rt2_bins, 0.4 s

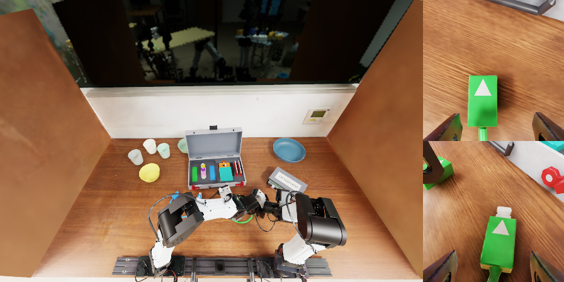R 273 -155 24, 44 76 -49, 87 -50 0, 52. L 254 -32 40, 52 17 -84, 37 -93 5, 52. Camera -75 20 878, 68 2 -74, 1 -100 -2

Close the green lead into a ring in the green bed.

0 132 134 124 128 128 128 113 133 129 121 128 129 128 115
